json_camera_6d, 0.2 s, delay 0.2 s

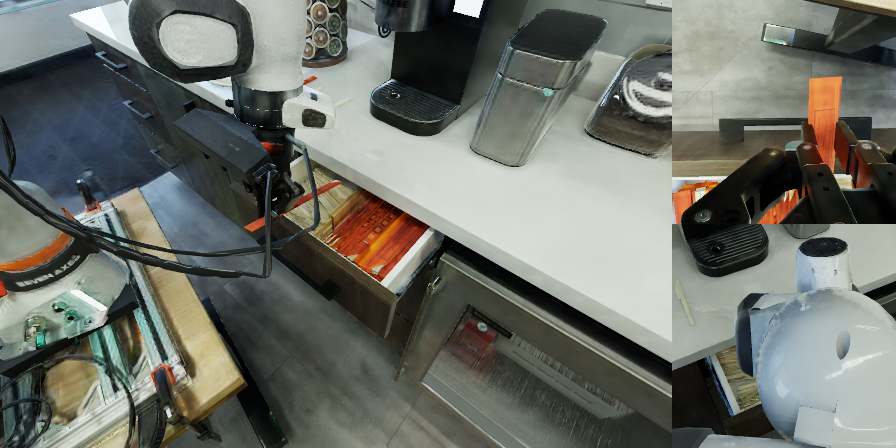R -112 -14 545, -12 76 64, -75 -49 45, 20. Camera 451, -2 -65 -76
{"arm": {"position": [-0.112, -0.014, 0.545], "rotation": [-0.653, 0.424, -0.627, -0.748, -0.492, 0.447], "gripper": 0.020}}

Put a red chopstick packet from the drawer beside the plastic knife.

{"arm": {"position": [-0.141, -0.087, 0.573], "rotation": [-0.677, 0.539, -0.501, -0.736, -0.506, 0.451], "gripper": 0.000}}
